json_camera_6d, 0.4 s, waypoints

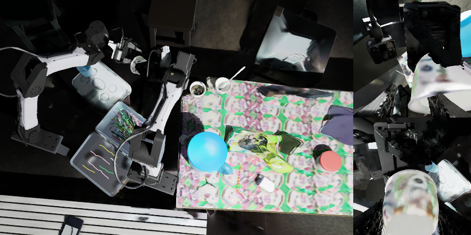R -127 -191 1094, -78 -35 51, 56 -4 83, 60. L -129 -228 1100, 91 40 -14, -35 89 30, 39. Camera 1782, 0 -30 -95
{"right": {"position": [-0.127, -0.191, 1.094], "rotation": [0.270, -0.935, -0.232, 0.562, -0.043, 0.826], "gripper": 0.060}, "left": {"position": [-0.129, -0.228, 1.100], "rotation": [-0.242, 0.220, -0.945, -0.345, 0.891, 0.296], "gripper": 0.039}}

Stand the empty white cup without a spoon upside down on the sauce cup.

{"right": {"position": [-0.094, -0.178, 1.088], "rotation": [0.291, -0.938, -0.186, 0.606, 0.031, 0.795], "gripper": 0.044}, "left": {"position": [-0.188, -0.251, 1.112], "rotation": [-0.239, 0.216, -0.947, -0.346, 0.892, 0.290], "gripper": 0.040}}
